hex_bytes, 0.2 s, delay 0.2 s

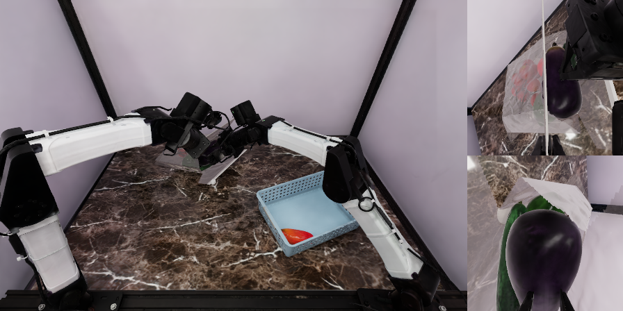R -70 509 646, -72 61 33, -53 -79 30, 21. L -120 429 577, 7 67 74, 71 49 -51, 2. Camera 658, -1 64 77, 100 1 0

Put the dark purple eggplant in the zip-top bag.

7FD81A7618317F381AC8C7FE8078007FF80780EFFF
